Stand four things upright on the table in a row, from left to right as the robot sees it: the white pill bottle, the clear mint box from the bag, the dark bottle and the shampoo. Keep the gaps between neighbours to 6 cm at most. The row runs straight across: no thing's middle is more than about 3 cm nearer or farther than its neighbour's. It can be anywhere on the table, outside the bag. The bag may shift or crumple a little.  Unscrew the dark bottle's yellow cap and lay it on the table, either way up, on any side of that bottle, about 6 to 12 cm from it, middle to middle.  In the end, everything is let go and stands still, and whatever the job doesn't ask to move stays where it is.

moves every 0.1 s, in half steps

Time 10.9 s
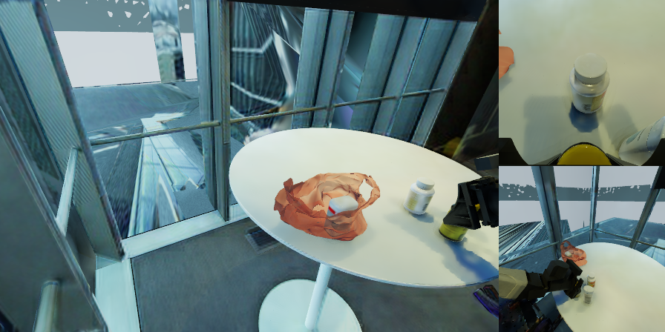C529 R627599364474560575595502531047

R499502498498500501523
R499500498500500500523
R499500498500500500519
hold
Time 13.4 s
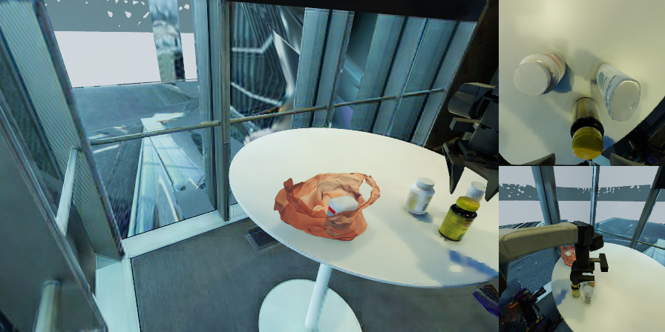C529 R627579362503600504590499457063

R509498495496506499500
R506500498
hold
hold
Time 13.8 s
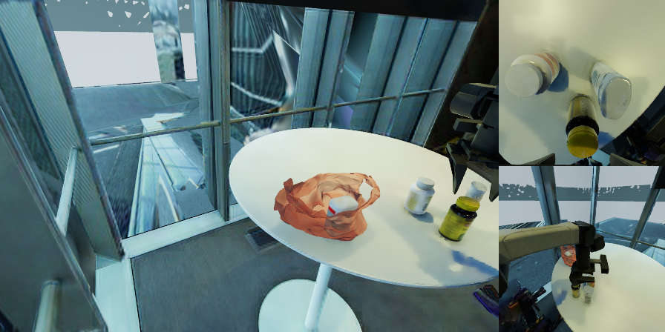C529 R628579361503600502589498454063

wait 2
R500514500497498503500
R500528500493498504500
R500540500489498506491
R502550499489498506491
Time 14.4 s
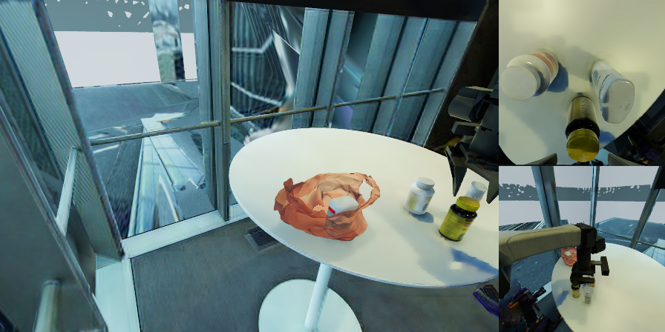C529 R628581361502600499588498453055

R500540500491498505495
R499528503497496505500
R496516508501496504500
R496512508503496503500
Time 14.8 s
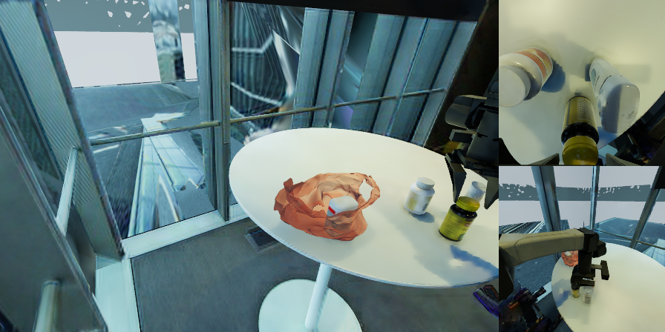C529 R629584360501600495588496453054

R498512507503496503500
R498512507503496503500
R498510507
R500506506
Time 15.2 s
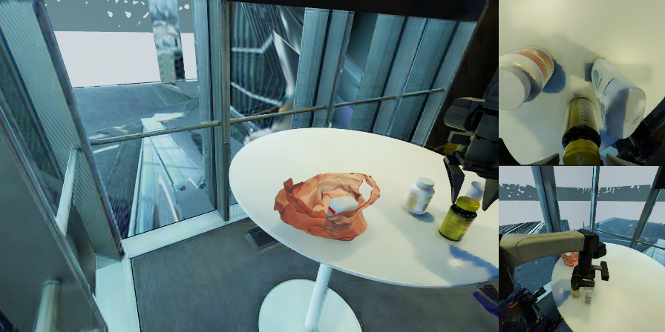C529 R628586361500600495588497454054

R499502504
hold
hold
R500496500
